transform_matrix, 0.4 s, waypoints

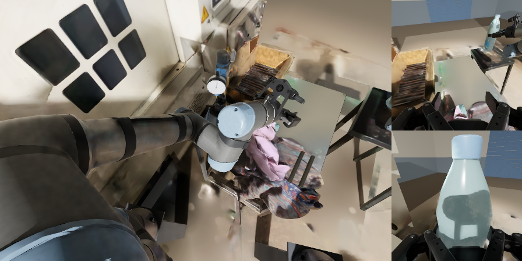R 740 -708 150, 94 5 -34, 5 -100 1, 81. L 475 -151 238, 63 -52 -57, -64 -77 0, 87. Camera 64 11 748, 46 20 -86, 21 -97 -11
right matrix: 0.336 0.051 0.941 0.740 0.023 -0.999 0.045 -0.708 0.942 0.006 -0.336 0.150; gripper: 0.081
left matrix: 0.441 -0.637 0.632 0.475 -0.364 -0.771 -0.522 -0.151 0.820 0.001 -0.572 0.238; gripper: 0.087

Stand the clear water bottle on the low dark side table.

right matrix: 0.339 0.004 0.941 0.732 0.004 -1.000 0.003 -0.755 0.941 0.003 -0.339 0.142; gripper: 0.052
left matrix: 0.440 -0.630 0.640 0.475 -0.357 -0.777 -0.519 -0.150 0.824 0.000 -0.566 0.238; gripper: 0.088
